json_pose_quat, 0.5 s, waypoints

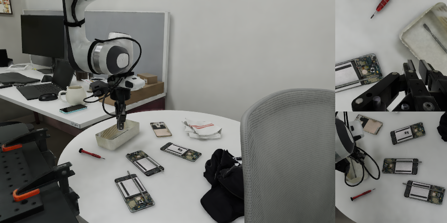R 490 201 89, -3 0 -100, 31 95 -1, 15. Camera 110 -545 465, 59 72 -35, 78 -62 4
{"arm": {"position": [0.490, 0.201, 0.089], "rotation": [0.015, -0.159, -0.987, 0.001], "gripper": 0.015}}

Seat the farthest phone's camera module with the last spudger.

{"arm": {"position": [0.484, 0.263, 0.101], "rotation": [0.001, 0.221, -0.975, -0.001]}}
